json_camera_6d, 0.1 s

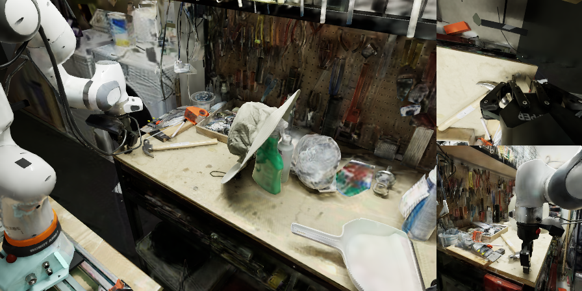R -357 13 1157, 0 82 58, -90 -26 36, 35. Camera 693, 0 -82 -58
{"arm": {"position": [-0.357, 0.013, 1.157], "rotation": [-0.443, 0.515, -0.733, -0.896, -0.258, 0.360], "gripper": 0.035}}

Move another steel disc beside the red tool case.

{"arm": {"position": [-0.354, 0.013, 1.154], "rotation": [-0.442, 0.517, -0.733, -0.897, -0.257, 0.359], "gripper": 0.035}}
